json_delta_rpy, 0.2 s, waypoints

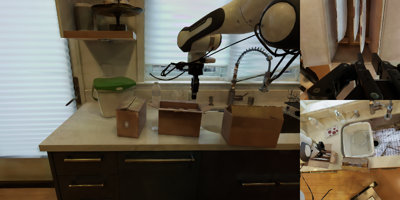R 603 -179 194, -4 2 -100, 73 -68 -5, 23. Camera 53 462 434, 79 -53 -30, -55 -83 0

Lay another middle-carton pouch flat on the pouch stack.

{"arm": {"position": {"x": -3.3, "y": -1.6, "z": -39.8}, "rotation": {"roll": 1.2, "pitch": 0.6, "yaw": 1.5}}}
